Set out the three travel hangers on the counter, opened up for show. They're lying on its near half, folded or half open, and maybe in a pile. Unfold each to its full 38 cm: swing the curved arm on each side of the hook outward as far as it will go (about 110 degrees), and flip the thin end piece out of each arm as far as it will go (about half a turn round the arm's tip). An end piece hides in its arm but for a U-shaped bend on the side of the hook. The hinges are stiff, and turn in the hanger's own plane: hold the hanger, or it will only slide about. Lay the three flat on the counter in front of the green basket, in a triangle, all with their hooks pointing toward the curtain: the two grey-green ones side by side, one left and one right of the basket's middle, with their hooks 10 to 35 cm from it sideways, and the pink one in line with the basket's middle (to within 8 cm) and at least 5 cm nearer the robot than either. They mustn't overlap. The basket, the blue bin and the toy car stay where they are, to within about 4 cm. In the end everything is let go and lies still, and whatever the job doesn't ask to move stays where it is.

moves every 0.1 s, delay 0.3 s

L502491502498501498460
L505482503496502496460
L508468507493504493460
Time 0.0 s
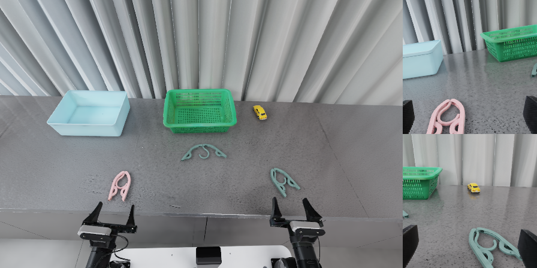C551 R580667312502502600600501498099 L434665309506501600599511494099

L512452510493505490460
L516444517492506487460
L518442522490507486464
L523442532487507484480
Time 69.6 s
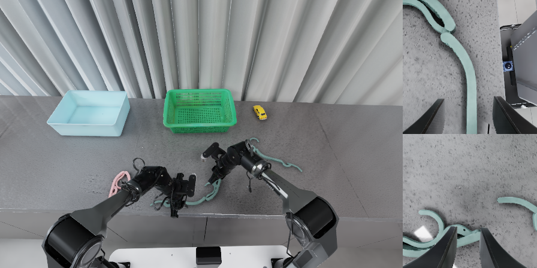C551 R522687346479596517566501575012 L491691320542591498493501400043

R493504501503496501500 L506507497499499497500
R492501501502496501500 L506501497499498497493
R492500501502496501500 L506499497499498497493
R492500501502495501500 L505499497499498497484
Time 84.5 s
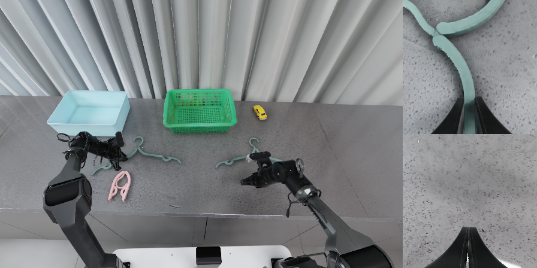C551 R556684335484595527597510522000 L419695371540589523545503411009

L514498491499510498492
L514498491499510498492
L514498490499510498492
L514498490499510498492
L514498491499510498492
L513498491499509498492
L512498492499507498492
L510498493498505498492
L510498493498505498492
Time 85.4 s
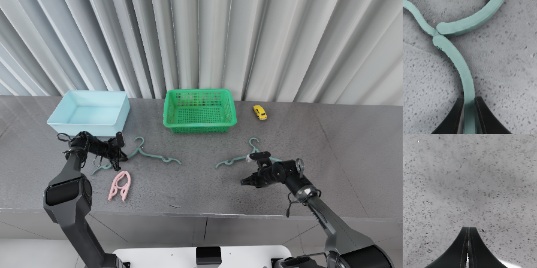C551 R556683335484595527597510522000 L419695371541589522542504409009

L509498494499504498492
L507498495499503499492
L505499496499502499522
L504499497499501499522
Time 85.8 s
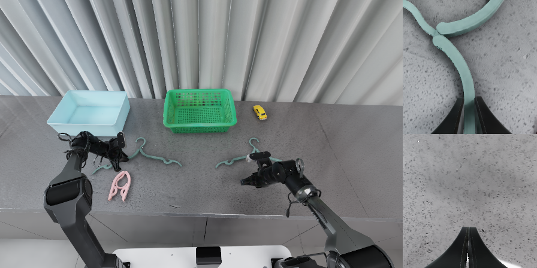C551 R556683335484595527597510522000 L420695370542589521539503408009

L502498498500500499516
L500498498
L500498499
L499498499
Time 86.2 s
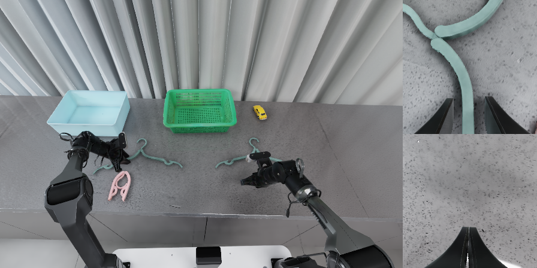C551 R556683335484595527597510522000 L422696369543588519537502407028

L499498500
L498488500503499501500
L498477500505499501500
L498468501508498501500
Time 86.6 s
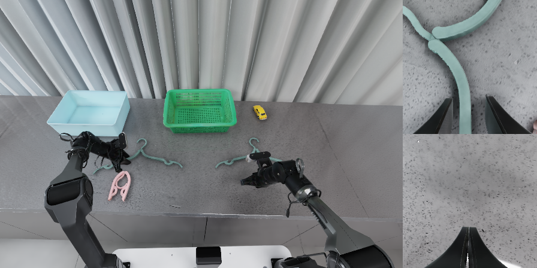C551 R556683335484595527597510522000 L422696369543588519537502407029

L497462502510498501500
L498472500504494501496
L499484498499490500500
L501493491490479500500
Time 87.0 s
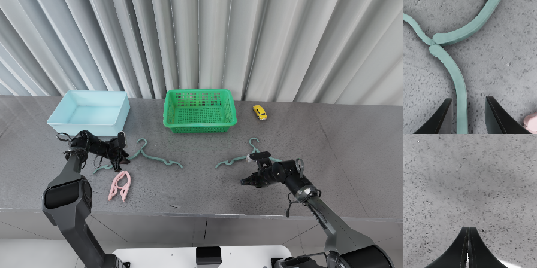C551 R556683335484595527597510522000 L423691368543588521537505407029

L501498485483471502500
L503500480478461504500
L504501477476455506500
L504502475476448508500
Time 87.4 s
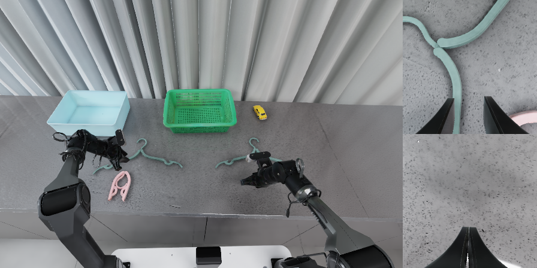C551 R556683335484595527597510522000 L424686365540589522548500412026

L503503474477445510500
L502504474481444512500
L502504474484444513500
L500504477489450514500
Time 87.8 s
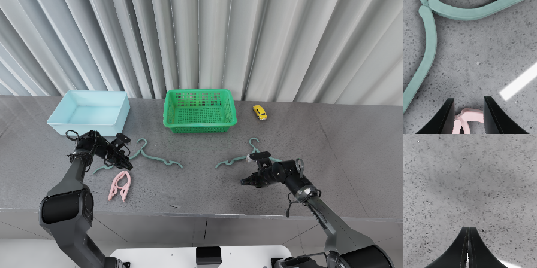C551 R556683335484595527597510522000 L427688357526596511584483448026

L498503481492455514500
L495502488496466512500
L494502493498475511500
L492501499500487508500
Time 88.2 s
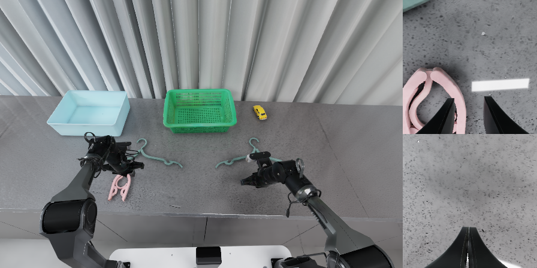C551 R556683335484595527597510522000 L431689347511599501599489507026

L491500502501494507500
L490499504502498506500
L490499505502500506500
L490500506502500505500
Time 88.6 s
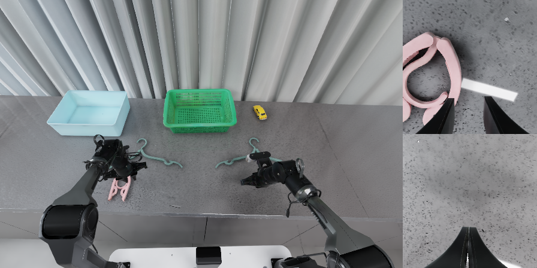C551 R556683335484595527597510522000 L432690343504600498594496533026

L490500506502500505500
L491500506502500504500
L494500505502500503500
L497500505
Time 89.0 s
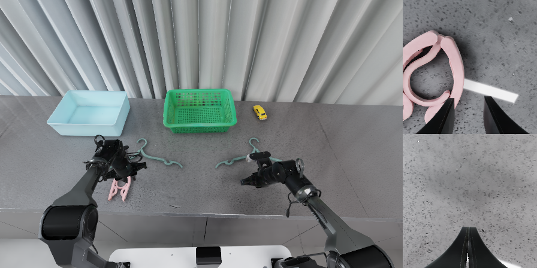C551 R556683335484595527597510522000 L431690343503600498594498534026

L498500504
L500500503
L500500503
hold
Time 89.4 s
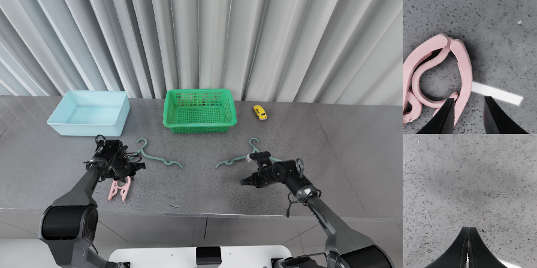C551 R556683335484595527597510522000 L430690343500600499594501534026

hold
hold
hold
hold
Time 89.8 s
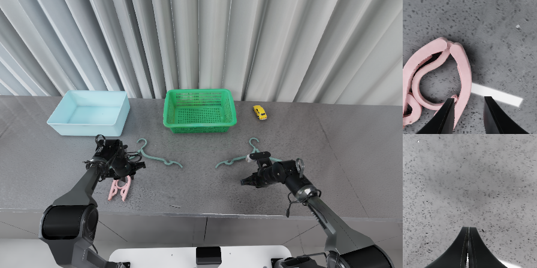C551 R556683335484595527597510522000 L429690344499600499594501534026

L498502503
L496504506499499500500
L495509509
L494513510
L495512506
L496509503
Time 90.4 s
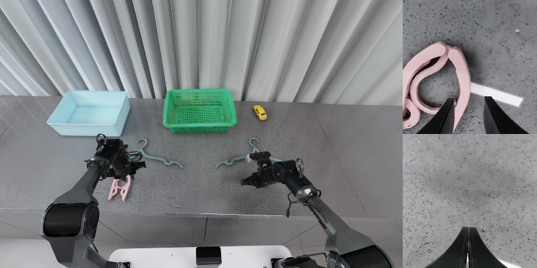C551 R556683335484595527597510522000 L429691345499600499594501534026

L497509501
L498511499
L498512497
L498512496
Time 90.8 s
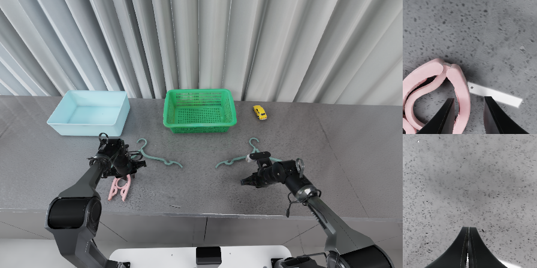C551 R556683335484595527597510522000 L429694348499600499594501535026

L498510496
L498506496
L498506496
L498506496
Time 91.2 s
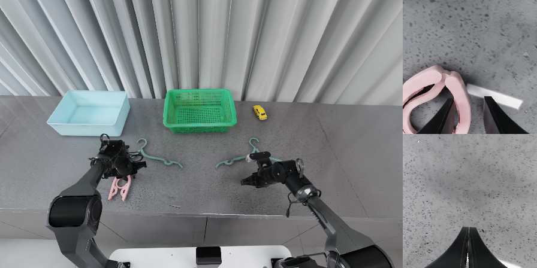C551 R556683335484595527597510522000 L428696348499600500594501534026

L498506496
L498506496
L498506496
L499506496
L498505496499499500474
L498505496499499500474
L498503495498499500488
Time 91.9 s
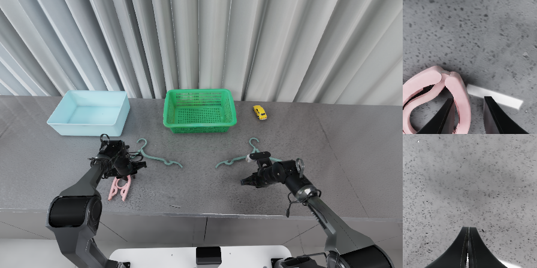C551 R556683335484595527597510522000 L428696348499600500594501534026

L499501494498499500490
L499496494497499500490
L498491494497499500490
L498488495
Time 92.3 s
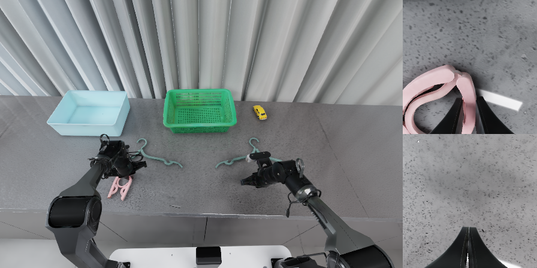C551 R556683335484595527597510522000 L428696349499600501594500534011

L499485496
L499486498
L500488499
L500490499
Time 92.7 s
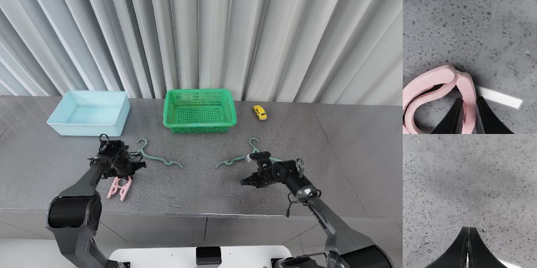C551 R556683335484595527597510522000 L428696348499600499594501535011

L500490500
L500490500
L500490500
L500492499
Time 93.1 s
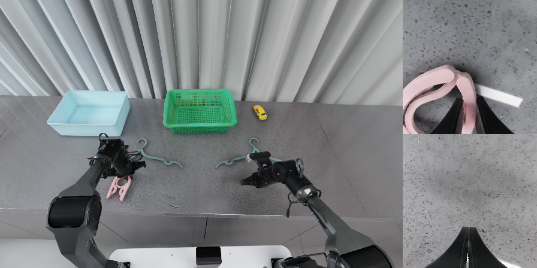C551 R556683335484595527597510522000 L428695347499600498594501535011

L500495499
L500497500
hold
hold
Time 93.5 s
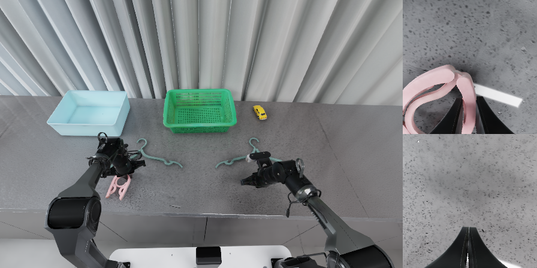C551 R556683335484595527597510522000 L428693347499600498594501535011

hold
hold
L504499498500506500490
L509498497500512500490
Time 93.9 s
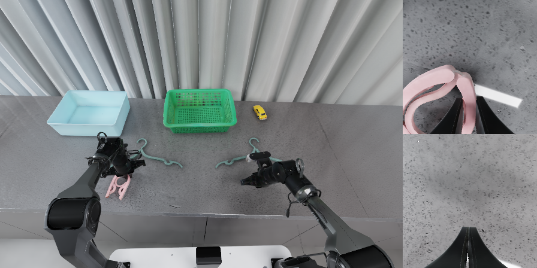C551 R556683335484595527597510522000 L428692348499600499594501535011

L516499494500521500490
L523501491500528500490
L529502488499534501490
L533503488499539501490
L537504488500544501490
L539504486500547501490
